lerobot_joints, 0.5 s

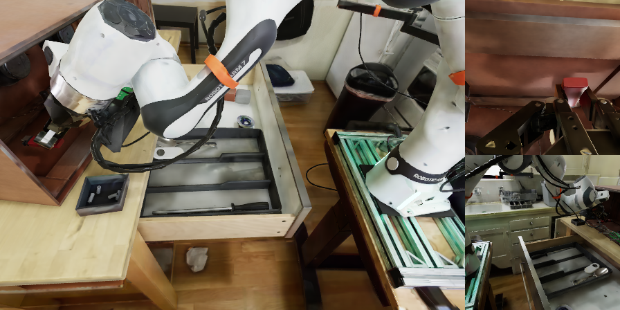R joints -8 45 11 -85 -44 171 39, 867 44 58, 70 -2 -71, 3 100 0, 23. Camera 494 381 414, -3 -67 -74, -100 -2 6
{"j1.pos": -8.4, "j2.pos": 44.7, "j3.pos": 10.8, "j4.pos": -85.0, "j5.pos": -44.3, "j6.pos": 171.3, "j7.pos": 39.1, "grip.pos": 26}

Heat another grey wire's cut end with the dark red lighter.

{"j1.pos": -17.2, "j2.pos": 22.3, "j3.pos": 15.4, "j4.pos": -110.6, "j5.pos": -42.0, "j6.pos": 174.3, "j7.pos": 36.9, "grip.pos": 0}
